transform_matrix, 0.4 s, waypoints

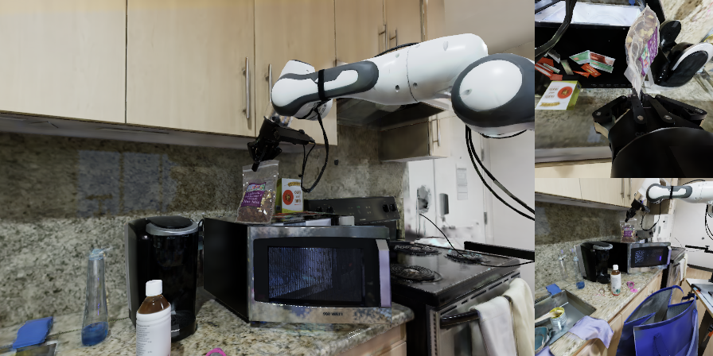R 751 -240 467, 56 -21 -80, 36 93 0, 7. Camera 290 522 395, 48 -87 4, -88 -48 -1
matrix: -0.747 0.358 0.559 0.751 0.288 0.934 -0.212 -0.240 -0.598 0.003 -0.801 0.467; gripper: 0.007

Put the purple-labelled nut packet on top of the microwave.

matrix: -0.733 0.372 0.569 0.762 0.292 0.928 -0.232 -0.253 -0.614 -0.004 -0.789 0.466; gripper: 0.000
